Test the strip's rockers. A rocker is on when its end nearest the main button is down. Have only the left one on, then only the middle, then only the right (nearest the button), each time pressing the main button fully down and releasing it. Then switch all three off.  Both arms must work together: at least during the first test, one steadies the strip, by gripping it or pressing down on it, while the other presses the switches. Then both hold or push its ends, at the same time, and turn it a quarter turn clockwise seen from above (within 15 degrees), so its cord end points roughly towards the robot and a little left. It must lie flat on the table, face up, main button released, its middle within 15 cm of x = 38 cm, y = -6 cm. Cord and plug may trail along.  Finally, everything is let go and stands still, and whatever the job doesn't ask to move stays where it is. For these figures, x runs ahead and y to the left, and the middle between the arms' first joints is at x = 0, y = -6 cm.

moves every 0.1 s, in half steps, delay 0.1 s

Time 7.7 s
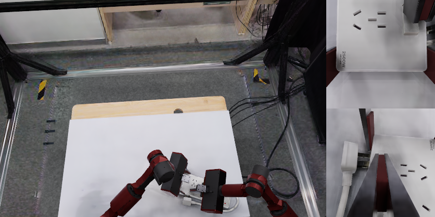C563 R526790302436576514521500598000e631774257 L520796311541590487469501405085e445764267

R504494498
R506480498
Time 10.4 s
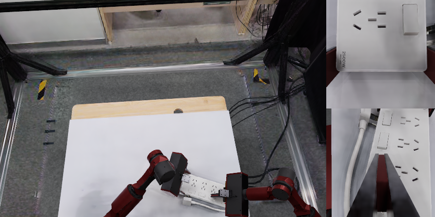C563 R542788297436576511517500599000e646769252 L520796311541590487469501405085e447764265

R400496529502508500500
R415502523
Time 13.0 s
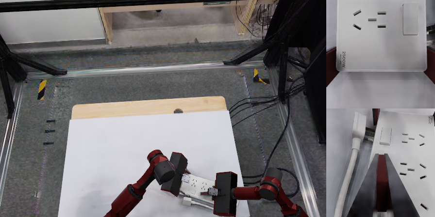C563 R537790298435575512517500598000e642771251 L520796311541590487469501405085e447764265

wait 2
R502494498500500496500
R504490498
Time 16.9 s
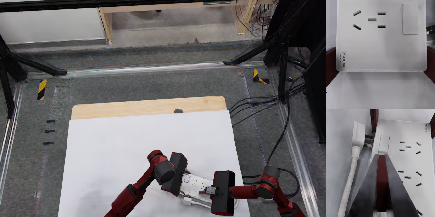C563 R539787298437577511517500598000e641771252 L520796311541590487469501405085e447764265

R565508480500494500500
R539514486
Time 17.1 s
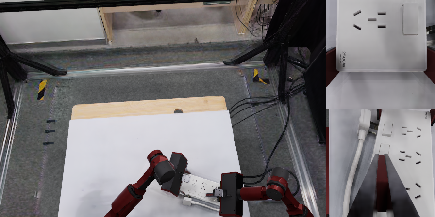C563 R546788295436577510515500599000e648768249 L520796311541590487469501405085e447764265

R514518495
R504514498
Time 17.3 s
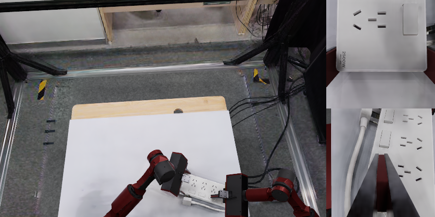C563 R547790295436576510514500599000e651767246 L520796311541590487469501405085e447764265

R502510500
R500508500
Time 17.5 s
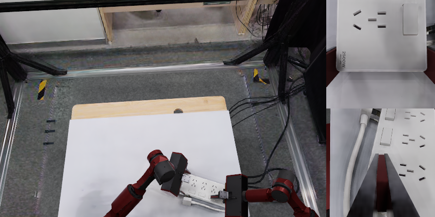C563 R548790295436576510514500599000e651767245 L520796311541590487469501405085e447764265

R500506500
R502492500
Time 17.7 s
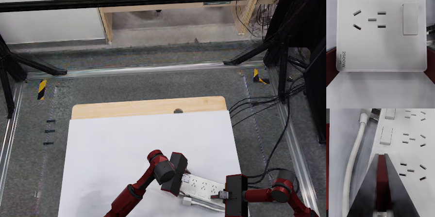C563 R548790295436576510514500599000e651767245 L520796311541590487469501405085e447764265

R504480500
R526480495500498500500
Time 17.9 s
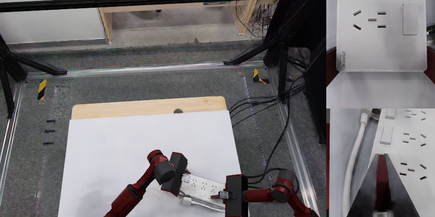C563 R549789294436576509514500599000e653766246 L520796311541590487469501405085e447764265

R546484493500496500500
R554496493
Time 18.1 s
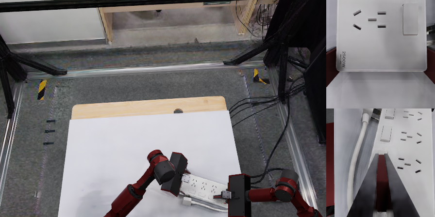C563 R553788294436577508513500599000e656764245 L520796311541590487469501405085e447764265

R555508491500498498500
R532508494
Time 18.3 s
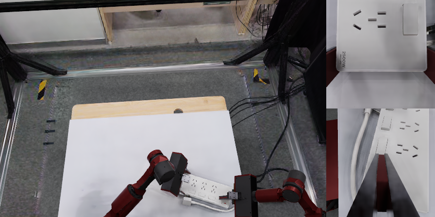C563 R558788293436577508512499599000e661761242 L520796311541590487469501405085e447764265

R508502498
hold
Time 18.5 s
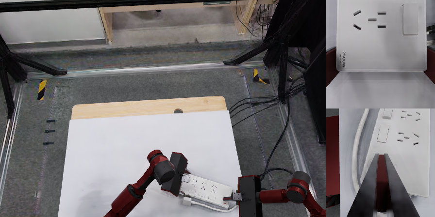C563 R560788292437577508512500599000e662760241 L520796311541590487469501405085e447764265

hold
R500508500
R500516500
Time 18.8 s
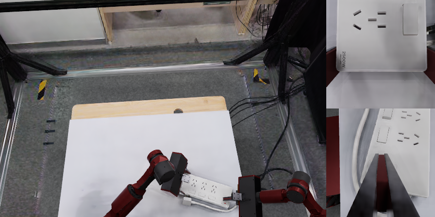C563 R560789293437577508512499599000e662760240 L520796311541590487469501405085e447764265

R502514500
R502508498
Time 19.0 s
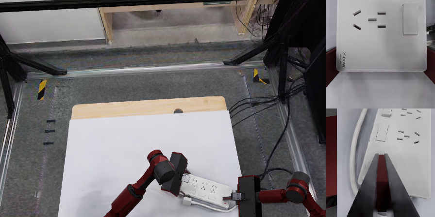C563 R560790293436577508512499599000e663760239 L520796311541590487469501405085e447764265

R500506498
R500508500
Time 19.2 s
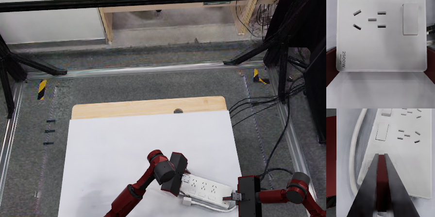C563 R560790293436576508512499599000e663760239 L520796311541590487469501405085e447764265

R496494502
R494482502
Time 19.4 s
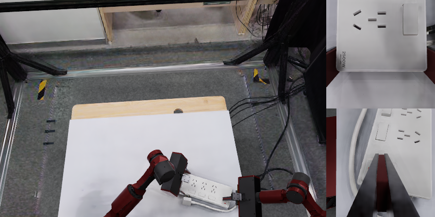C563 R560790293436577508512499599000e662760239 L520796311541590487469501405085e447764265

R464480508
R435484514500504500500
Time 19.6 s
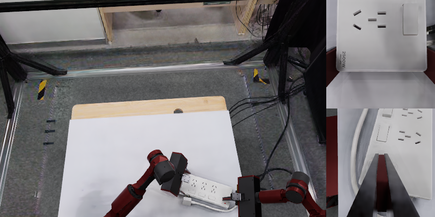C563 R557789293437577508512500599000e659763243 L520796311541590487469501405085e447764265

R427494518502506502500
R427506516502506502500
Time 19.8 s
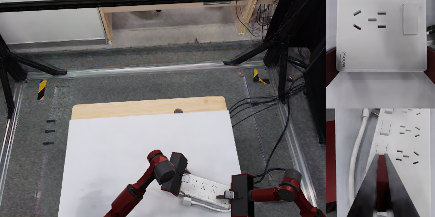C563 R549788295437577510514499599000e651767247 L520796311541590487469501405085e447764265

R456512508
R486514503
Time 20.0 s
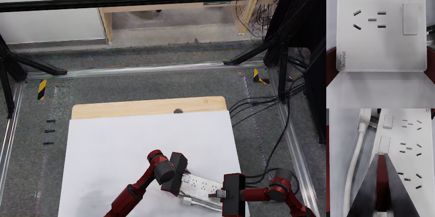C563 R543789295436576510516500599000e647769248 L520796311541590487469501405085e447764265

R498514500
R500510500
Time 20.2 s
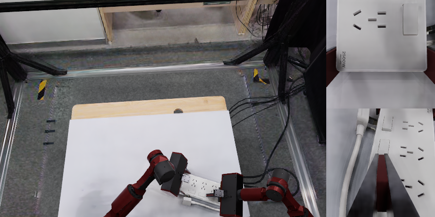C563 R543790296436576511516499599000e646770248 L520796311541590487469501405085e447764265

R500508500
R500506500
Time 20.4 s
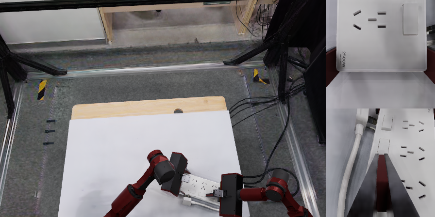C563 R543790296436576511516499599000e646769247 L520796311541590487469501405085e447764265

R504492500
R506480498
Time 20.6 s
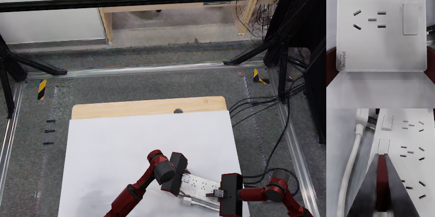C563 R543790296436576511516500599000e646769248 L520796311541590487469501405085e447764265

R535480492500496500500
R563484485500492500500
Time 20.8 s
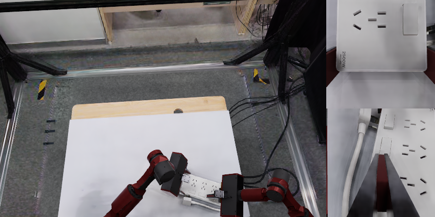C563 R548788295436576509514500599000e651767247 L520796311541590487469501405085e447764265

R577498486
R577508484498496498500
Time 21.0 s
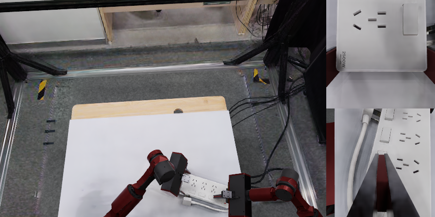C563 R554788294436576509513499599000e657764244 L520796311541590487469501405085e447764265

R545506488
R512502499
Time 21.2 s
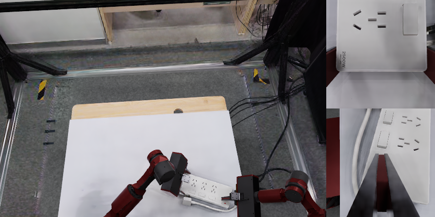C563 R560788293437577507511500599000e661761241 L520796311541590487469501405085e447764265

hold
hold
